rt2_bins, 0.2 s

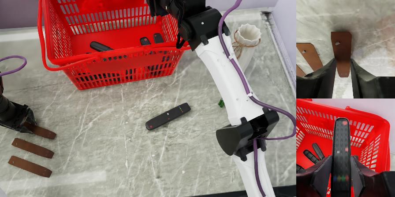R 607 -23 313, 86 42 -30, 44 -90 0, 35. L 337 391 17, 0 0 -100, 94 -35 0, 28. Camera 14 0 870, 44 0 -90, -1 -100 0

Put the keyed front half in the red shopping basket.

0 128 128 129 128 127 128 255 128 128 128 128 128 128 193
